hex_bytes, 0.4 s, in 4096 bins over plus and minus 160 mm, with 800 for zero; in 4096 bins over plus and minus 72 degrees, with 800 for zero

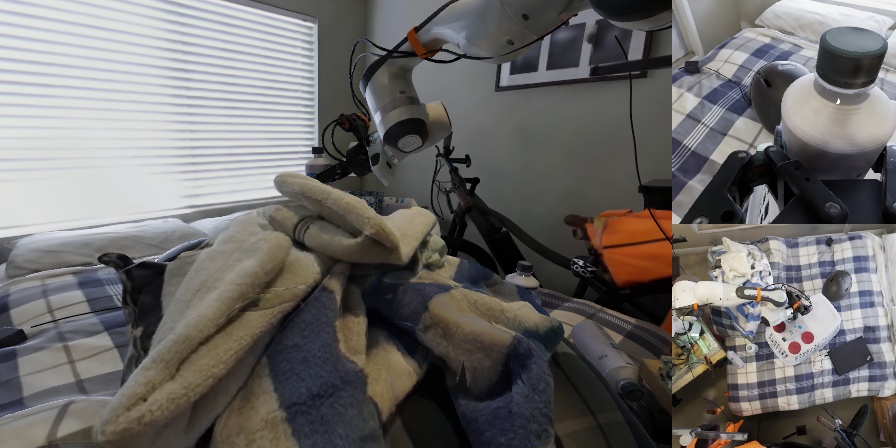R -52 122 896, -82 47 32, 37 -1 93, 65. Camera 479, 0 24 97, 100 -1 0

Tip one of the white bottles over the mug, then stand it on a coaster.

7EE7FC811800804802B6E
